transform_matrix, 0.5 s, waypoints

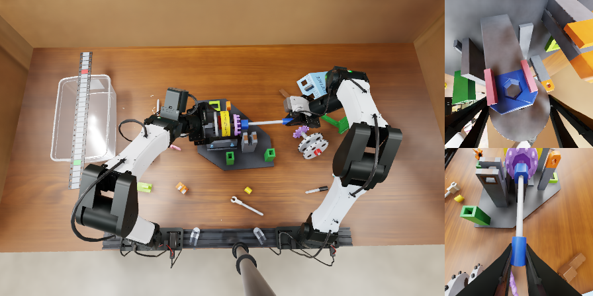R 374 -208 104, -6 64 -77, 100 7 -1, 20. L 361 44 116, 26 -68 -68, 95 8 29, 85. Camera 29 18 894, 30 0 -95, -1 -100 -1
right matrix: -0.047 0.997 -0.056 0.374 0.764 0.072 0.641 -0.208 0.643 -0.013 -0.766 0.104; gripper: 0.020
left matrix: 0.142 0.954 0.265 0.361 0.726 0.082 -0.683 0.044 -0.673 0.289 -0.681 0.116; gripper: 0.085

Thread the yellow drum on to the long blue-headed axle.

right matrix: -0.044 0.998 -0.055 0.374 0.768 0.069 0.637 -0.210 0.639 -0.014 -0.769 0.103; gripper: 0.015
left matrix: 0.123 0.962 0.244 0.360 0.732 0.078 -0.677 0.027 -0.671 0.262 -0.694 0.105; gripper: 0.044
